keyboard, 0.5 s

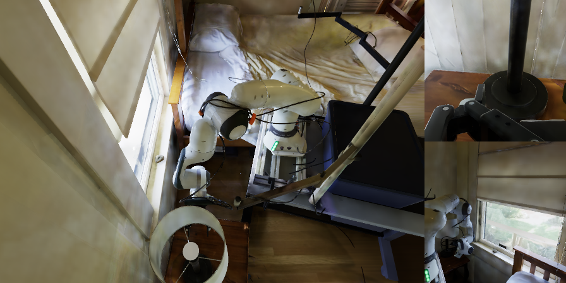R -68 1130 301, 3 32 -95, -100 1 -2, 88. Camera 991, 0 78 62, 100 0 0

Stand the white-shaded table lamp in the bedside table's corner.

> r1
